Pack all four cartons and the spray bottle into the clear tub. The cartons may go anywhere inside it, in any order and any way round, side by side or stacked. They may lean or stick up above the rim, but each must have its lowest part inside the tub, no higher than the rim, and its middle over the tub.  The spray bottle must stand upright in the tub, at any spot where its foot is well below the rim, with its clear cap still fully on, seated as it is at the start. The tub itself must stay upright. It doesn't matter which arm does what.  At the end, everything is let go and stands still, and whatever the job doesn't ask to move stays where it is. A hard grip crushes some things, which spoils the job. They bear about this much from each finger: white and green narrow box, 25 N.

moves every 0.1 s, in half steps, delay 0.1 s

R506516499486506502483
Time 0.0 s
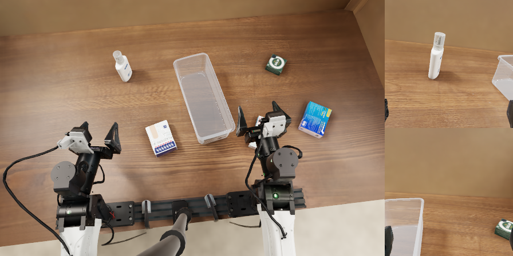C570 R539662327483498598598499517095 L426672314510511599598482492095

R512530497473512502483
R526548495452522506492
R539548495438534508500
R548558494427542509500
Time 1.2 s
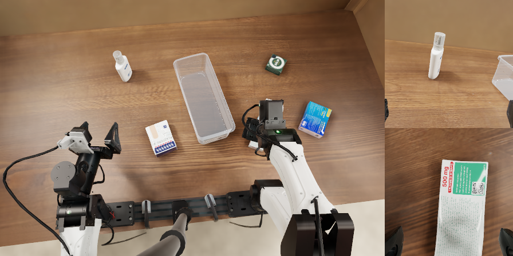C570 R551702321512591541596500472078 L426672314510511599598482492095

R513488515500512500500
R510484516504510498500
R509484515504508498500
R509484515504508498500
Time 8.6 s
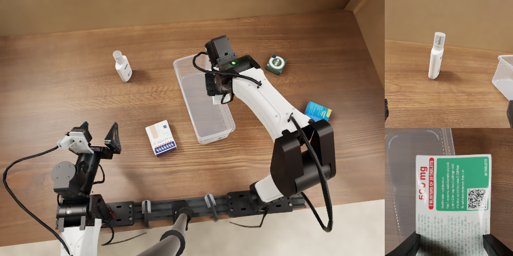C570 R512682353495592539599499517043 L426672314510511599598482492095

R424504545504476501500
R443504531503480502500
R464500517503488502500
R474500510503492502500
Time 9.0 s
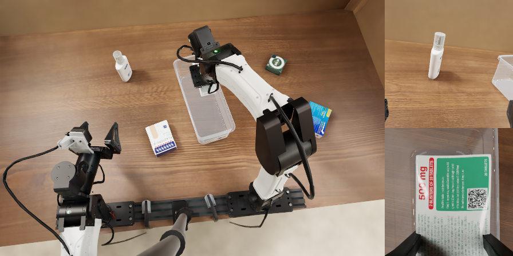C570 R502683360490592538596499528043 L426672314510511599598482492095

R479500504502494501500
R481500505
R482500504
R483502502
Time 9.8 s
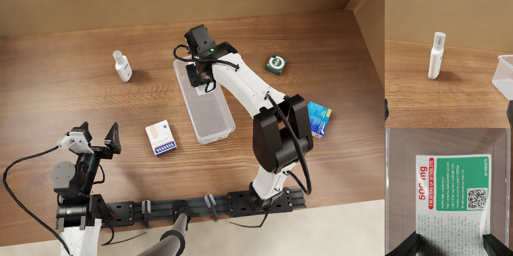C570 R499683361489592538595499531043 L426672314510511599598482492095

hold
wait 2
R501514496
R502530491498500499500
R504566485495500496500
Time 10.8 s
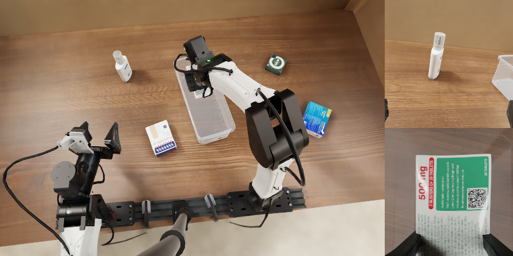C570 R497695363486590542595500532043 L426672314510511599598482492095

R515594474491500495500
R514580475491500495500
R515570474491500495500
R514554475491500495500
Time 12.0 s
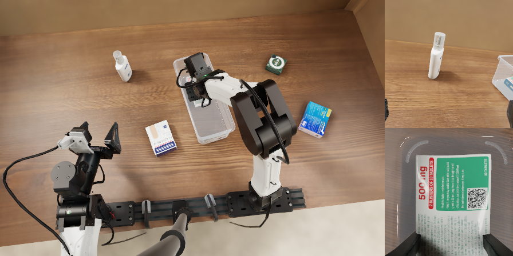C570 R496711364486590542595500532043 L426672314510511599598482492095

R516520480494502495500
R512516484
R507508491
R504504495
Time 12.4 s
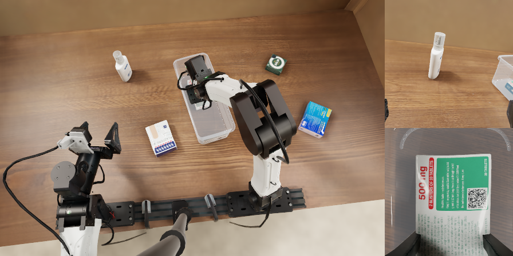C570 R498713361487591539595499532043 L426672314510511599598482492095

R504500498
hold
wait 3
R503498500500500500518
R503498500500500500518
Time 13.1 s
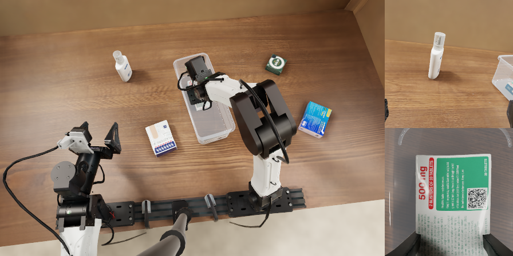C570 R498714361488591539595499532048 L426672314510511599598482492095

R496472512506500502509
R489444524512500507500
R487412526512500507500
R486378527514500508500
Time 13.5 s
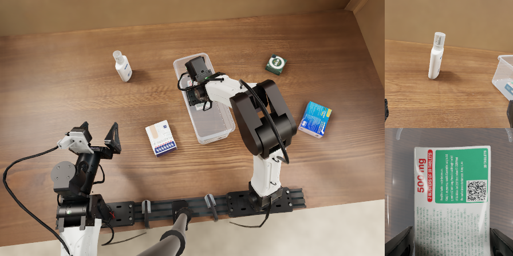C570 R498713360489592537595499532061 L426672314510511599598482492095

R483340535518500509500
R482318536518500509500
R511324541517508508500
R540340546515516507500
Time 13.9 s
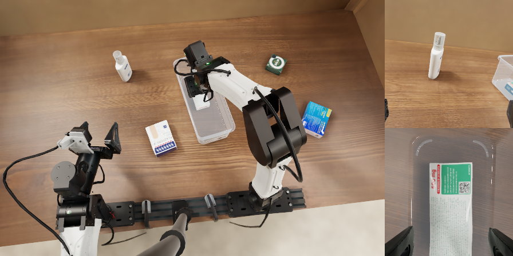C570 R498695360489592537595499532061 L426672314510511599598482492095

R587392558511528506500
R629436573509540505500
R647476572506546502529
R648498567504546501529
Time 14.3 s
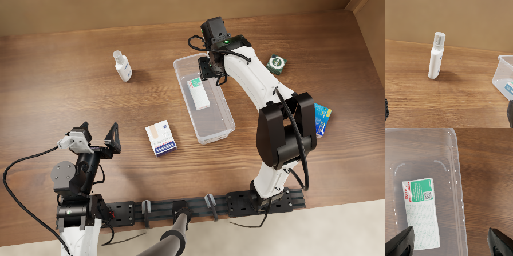C570 R513682367494592539598499517069 L426672314510511599598482492095

R641518570504544501513
R639534576504546501500
R639540578506546499500
R639540578506546499500
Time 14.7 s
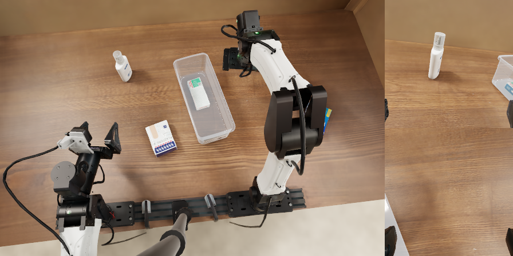C570 R537688376504592538600499492089 L426672314510511599598482492095

R641538580507546501500
R641540580508546499500
R627534571508542499500
R613528563507538498500
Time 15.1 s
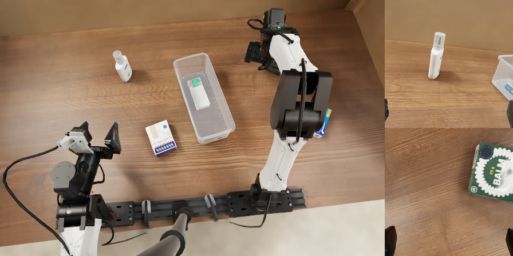C570 R559697387513593536595499469089 L426672314510511599598482492095

R585514551507530498500
R565506540507522498500
R540498526506514499500
R526494518506510499500
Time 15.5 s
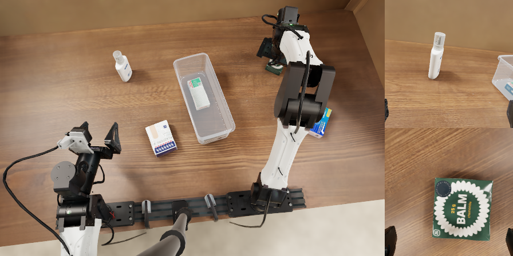C570 R570702393518592534590499456089 L426672314510511599598482492095

R519494515504506498500
R517492514504506498500
R517492514504504498500
R517494514504504498500
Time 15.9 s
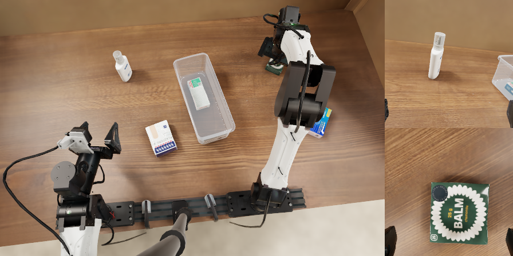C570 R571702394519592535589499454089 L426672314510511599598482492095

R515496510
R511498506
R505498504
R502498504
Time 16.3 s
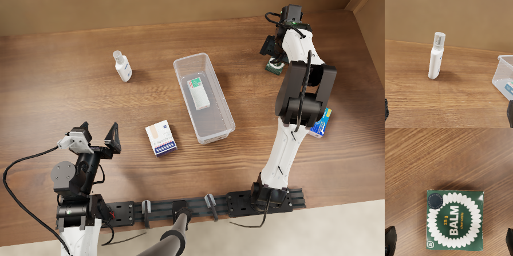C570 R573701395520591535588499453089 L426672314510511599598482492095

hold
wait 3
R502514497499500502500
R505528494496502502500
R505548494
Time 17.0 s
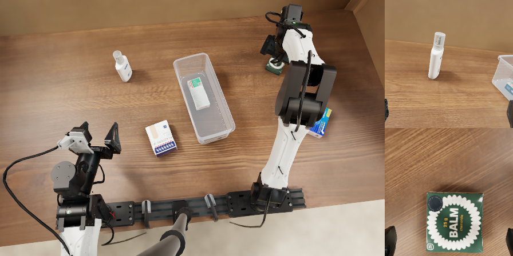C570 R574701395520591536588499453089 L426672314510511599598482492095

R503566492
R500568487
R496570476493500502500
R494556478493500502500
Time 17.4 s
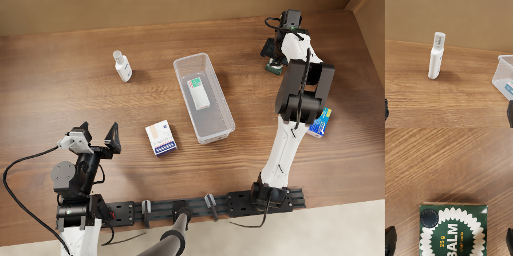C570 R575708397521590537588499452089 L426672314510511599598482492095

R493544479493500502500
R494530485
R496522489499500502500
R496518489
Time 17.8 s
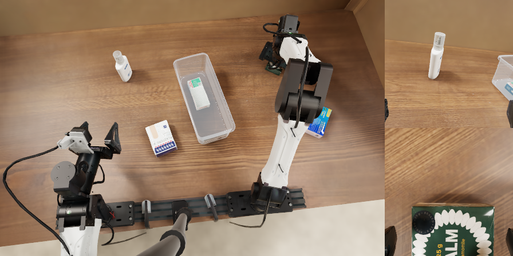C570 R575712397521590537587500452089 L426672314510511599598482492095

R495518484
R495518481493500502500
R494516482493500502500
R495516484493500502500
R495516484493498502500
R495516484493498502500
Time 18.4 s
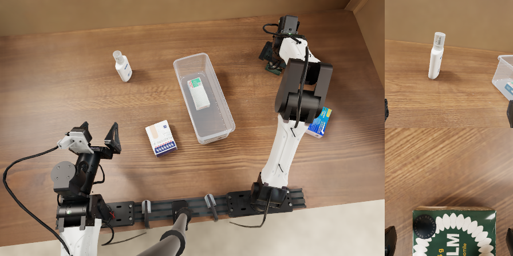C570 R575712397521590538587500451089 L426672314510511599598482492095

R495512486
R496508492
R497504498
hold
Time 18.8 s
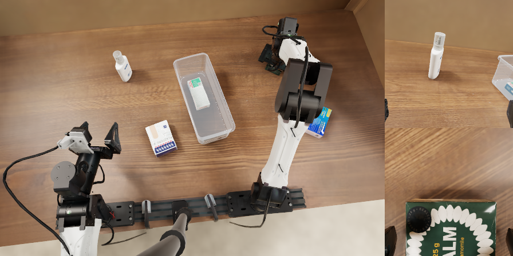C570 R575714396521591536587499451089 L426672314510511599598482492095

hold
hold
R497500500500500500461
R498500499500500500461
R498500499500500500483
